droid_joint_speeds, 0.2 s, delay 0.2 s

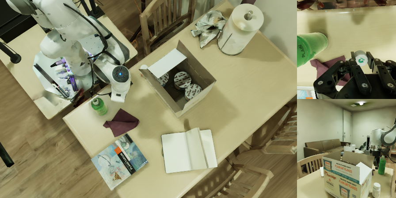R joints 11 -15 -1 -161 0 139 15, 326 61 125, -13 -3 -99, 5 100 -3, 31. Camera 737 -87 1401, -22 18 -96, 64 77 0

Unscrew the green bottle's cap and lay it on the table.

[0.00, 0.28, 0.00, 0.03, 0.02, 0.22, 0.08, 1.00]
